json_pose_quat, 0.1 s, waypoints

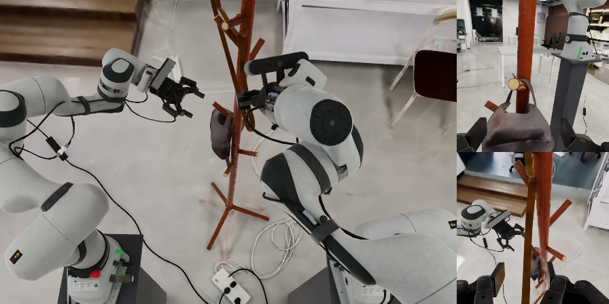R 298 -45 1571, 65 26 -72, 30 -95 -7, 55. L 511 117 1159, -40 -88 -24, -91 40 6, 89. Camera -234 25 2353, 43 -1 -90, 2 -100 2
{"right": {"position": [0.298, -0.045, 1.571], "rotation": [0.090, -0.917, -0.129, -0.366], "gripper": 0.055}, "left": {"position": [0.511, 0.117, 1.159], "rotation": [0.530, 0.447, -0.647, 0.318], "gripper": 0.089}}

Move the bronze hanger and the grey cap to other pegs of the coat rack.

{"right": {"position": [0.301, -0.038, 1.576], "rotation": [0.101, -0.917, -0.120, -0.366]}, "left": {"position": [0.517, 0.106, 1.152], "rotation": [0.547, 0.413, -0.649, 0.330]}}
